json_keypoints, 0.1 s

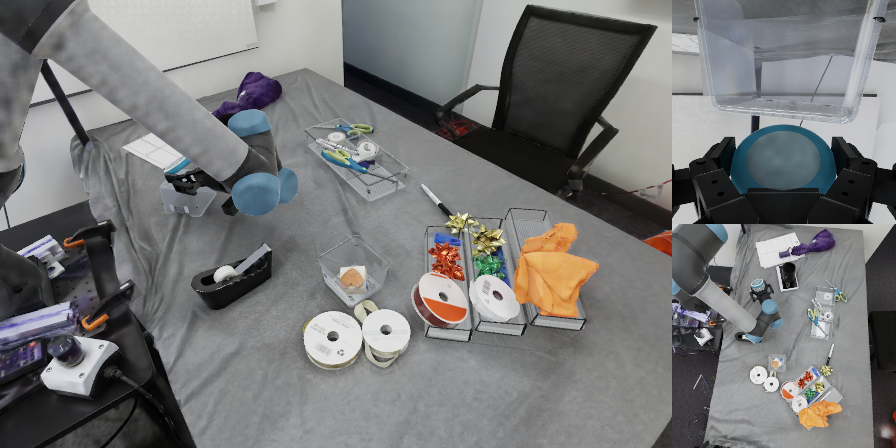R 400 117 108, -50 86 -8, -86 -50 -6, 70. Camera 286 -715 599, 40 62 -68, 82 -57 -4
{"arm": {"points": [459.4, 13.3, 118.3, 438.3, 139.5, 111.2, 360.8, 94.1, 105.6]}}

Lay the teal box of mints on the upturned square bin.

{"arm": {"points": [456.5, 16.3, 110.7, 417.9, 132.4, 103.3, 374.8, 107.2, 101.7]}}
